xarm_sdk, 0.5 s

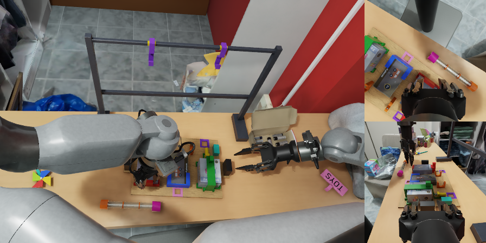R 348 -128 79, 14 83 -53, 99 -17 0, 51. L 308 175 66, -3 1 -100, -46 89 2, 43. Camera 15 232 873, 53 -20 -83, -16 -98 14
right.set_servo_cartesian([347.8, -127.7, 79.1, 179.8, -57.8, 80.6])
right.set_gripper_position(481)
left.set_servo_cartesian([308.3, 175.3, 65.9, 178.8, -1.2, -152.6])
left.set_gripper_position(407)

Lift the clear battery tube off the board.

right.set_servo_cartesian([347.7, -127.7, 79.1, 179.8, -57.9, 80.7])
right.set_gripper_position(475)
left.set_servo_cartesian([282.8, 235.7, 61.3, 180.2, -8.8, -120.9])
left.set_gripper_position(422)
